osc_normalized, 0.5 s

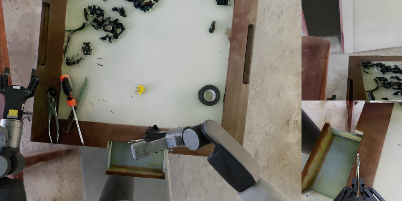R 222 -129 52, -12 56 -82, 99 13 -6, 6. L 472 216 188, 96 -14 -25, -14 -99 0, 70. Camera 379 -132 965, -3 -3 -100, -9 -100 3

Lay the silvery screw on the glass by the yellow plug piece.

[0.447, 0.021, -0.002, 0.012, -0.001, -0.408, 1.00, 0.000, 0.000, 0.000, 0.000, 0.000, 0.000, -1.00]
